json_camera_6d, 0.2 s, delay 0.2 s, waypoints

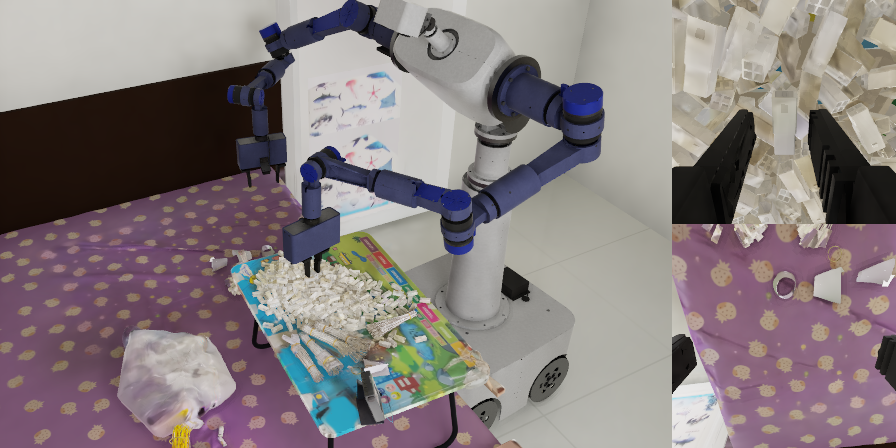R -228 -136 2267, -1 83 56, -94 18 -28, 82. L -59 115 1801, -1 83 56, 76 -36 54, 23. Camera 1452, 0 -83 -56
{"right": {"position": [-0.228, -0.136, 2.267], "rotation": [0.328, 0.528, -0.784, -0.945, 0.176, -0.276], "gripper": 0.082}, "left": {"position": [-0.059, 0.115, 1.801], "rotation": [-0.652, -0.430, 0.624, 0.758, -0.362, 0.543], "gripper": 0.023}}

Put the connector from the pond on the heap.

{"right": {"position": [-0.227, -0.135, 2.270], "rotation": [0.327, 0.532, -0.781, -0.945, 0.175, -0.277], "gripper": 0.082}, "left": {"position": [-0.038, 0.090, 1.766], "rotation": [-0.747, -0.376, 0.548, 0.664, -0.416, 0.621], "gripper": 0.032}}
